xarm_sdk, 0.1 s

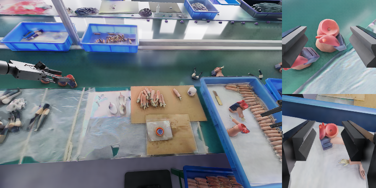R 330 -411 155, -12 67 -74, 99 17 -1, 34. L 643 500 63, 48 -42 -77, -66 -75 0, 57. Camera 205 115 563, 53 -6 -85, -5 -100 4
right.set_servo_cartesian([329.6, -411.0, 155.3, -179.3, -42.7, 99.4])
right.set_gripper_position(354)
left.set_servo_cartesian([642.6, 500.0, 62.5, -179.7, -39.6, -41.8])
left.set_gripper_position(585)

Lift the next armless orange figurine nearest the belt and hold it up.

right.set_servo_cartesian([327.2, -411.2, 153.0, -178.8, -42.7, 99.1])
right.set_gripper_position(345)
left.set_servo_cartesian([646.7, 494.6, 50.9, -180.1, -39.6, -41.5])
left.set_gripper_position(600)
